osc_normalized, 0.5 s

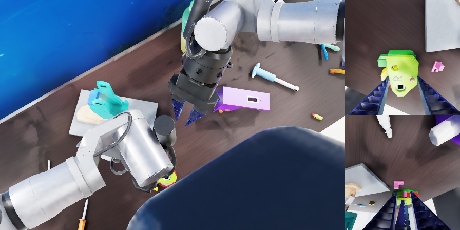R 322 -140 69, -20 40 -89, -87 -49 -2, 28. L 253 -16 47, 0 -1 -100, 65 -76 1, 56. Camera 136 6 878, 25 -15 -96, -52 -85 0

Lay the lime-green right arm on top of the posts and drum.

[0.000, 0.000, 0.000, 0.000, 0.000, 0.000, 0.45, 0.002, 0.001, -0.018, 0.000, 0.000, 0.000, 0.59]
